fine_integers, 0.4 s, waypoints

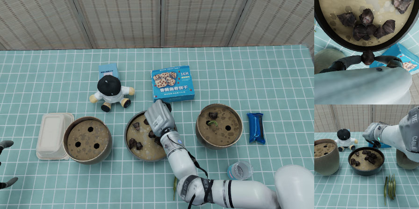R 485 -55 96, 25 -32 -91, 78 63 -1, 21, tips 1 105 118, -9 127 142, -13 84 77, -31 89 70, -47 89 61. L 334 414 173, 46 -36 -81, 88 4 48, 96, tips -1 70 144, 10 156 152, 17 85 87, 30 82 75, 47 84 65. Camera 220 -23 861, 39 0 -92, -3 -100 -1
48510,-5545,9567,11847,24846,-2664,2076,143,10538,11821,-858,12720,14222,-1300,8366,7678,-3100,8902,7012,-4735,8857,6080,33422,41406,17348,18354,17274,1190,9586,-62,6970,14433,1011,15626,15207,1665,8453,8677,2958,8182,7471,4700,8432,6543

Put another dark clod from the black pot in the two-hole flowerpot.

46939,-9245,20121,16149,26766,-992,0,142,10533,11828,-858,12719,14222,-1300,8366,7678,-3100,8902,7012,-4734,8860,6075,33422,41406,17348,18354,17274,1190,9524,-61,6965,14434,1009,15635,15205,1665,8453,8677,2959,8182,7472,4700,8432,6542
